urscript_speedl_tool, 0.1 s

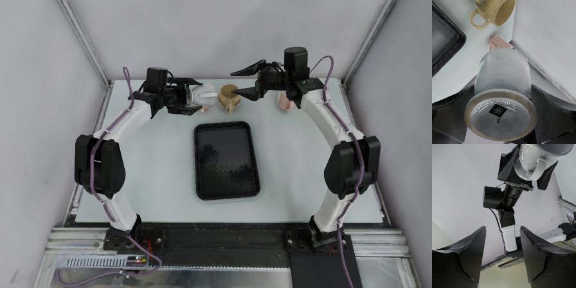R 48 601 588, -90 27 35, 7 87 -48, 50. L -80 716 638, 54 59 59, 2 -72 70, 75. Camera 947, -2 86 52, 100 2 0

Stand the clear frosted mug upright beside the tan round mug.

speedl(in_tool([0.003, -0.001, 0.004, 0.01, 0.03, -0.01]), a=5) # right
rq_move(108) # right
speedl(in_tool([-0.013, 0.007, 0.011, -0.10, -0.17, 0.04]), a=5) # left
rq_move(152) # left
